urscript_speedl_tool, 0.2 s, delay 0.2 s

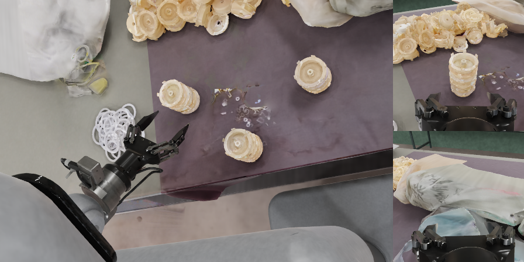R 202 624 244, -39 59 71, 88 2 47, 88. L -506 801 219, 35 57 74, 90 -1 -43, 88. Camera 848, -47 86 20, 88 48 0

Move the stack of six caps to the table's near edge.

speedl(in_tool([0.000, 0.000, 0.000, 0.00, 0.00, 0.00]), a=5) # right
rq_move(0) # right
speedl(in_tool([0.002, -0.001, 0.048, 0.00, 0.00, 0.00]), a=5) # left
rq_move(0) # left
